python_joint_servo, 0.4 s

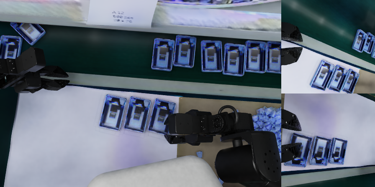R joints -8 -43 42 -151 32 66 83, 230 -59 103, -4 51 -86, 100 8 0, 28. L joints 13 63 6 -128 15 46 -62, 363 264 105, 18 -53 -83, -94 -33 1, 11. Camera 185 18 953, 17 1 -98, 7 -100 0
right.servo_j([-0.141, -0.758, 0.733, -2.637, 0.566, 1.151, 1.454])
right.gripper.move(0.028)
left.servo_j([0.227, 1.096, 0.113, -2.236, 0.254, 0.797, -1.077])
left.gripper.move(0.011)

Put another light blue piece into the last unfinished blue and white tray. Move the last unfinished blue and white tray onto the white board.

right.servo_j([-0.050, -0.809, 0.641, -2.646, 0.500, 1.058, 1.418])
right.gripper.move(0.029)
left.servo_j([0.171, 1.083, 0.075, -2.167, 0.248, 0.804, -1.062])
left.gripper.move(0.013)
